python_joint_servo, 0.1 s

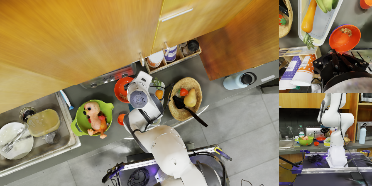R joints 4 6 4 -145 -19 168 23, 523 86 106, 31 -2 -95, -2 100 -3, 0. Camera 406 91 1446, 4 -1 -100, -22 -98 0
arm.servo_j([0.078, 0.100, 0.062, -2.538, -0.324, 2.926, 0.406])
arm.gripper.move(0.000)

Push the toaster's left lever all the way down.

arm.servo_j([0.161, 0.030, 0.117, -2.451, -0.401, 2.746, 0.581])
